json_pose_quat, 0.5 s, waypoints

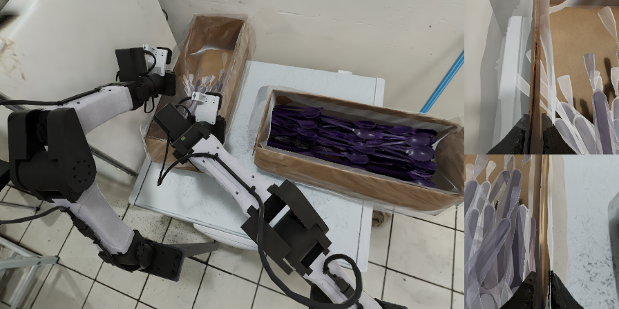R 408 158 135, 75 -4 -66, -4 -100 2, 11. L 531 339 130, 73 -5 -69, -5 -100 2, 11. Camera 112 -32 745, 30 19 -94, 22 -97 -12
{"right": {"position": [0.408, 0.158, 0.135], "rotation": [0.017, 0.912, -0.014, 0.409], "gripper": 0.011}, "left": {"position": [0.531, 0.339, 0.130], "rotation": [0.017, 0.918, -0.020, 0.395], "gripper": 0.011}}

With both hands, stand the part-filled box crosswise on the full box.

{"right": {"position": [0.392, 0.155, 0.154], "rotation": [0.018, 0.916, -0.009, 0.401], "gripper": 0.000}, "left": {"position": [0.514, 0.339, 0.150], "rotation": [0.019, 0.919, -0.014, 0.394], "gripper": 0.000}}
